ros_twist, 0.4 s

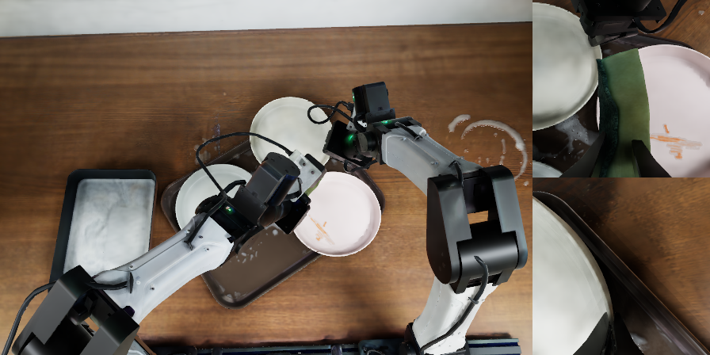R 423 -133 24, 31 33 -89, -26 -87 -41, 3. L 296 -49 110, 43 -51 -74, -72 -69 5, 17. Camera 32 21 894, 35 -1 -93, -3 -100 0

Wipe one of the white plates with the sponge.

right_twist: {linear: {x: 0.000, y: 0.000, z: 0.000}, angular: {x: 0.00, y: 0.00, z: 0.00}}
right_gripper: {position: 0.000}
left_twist: {linear: {x: -0.009, y: -0.009, z: 0.000}, angular: {x: -0.03, y: 0.02, z: -0.02}}
left_gripper: {position: 0.000}
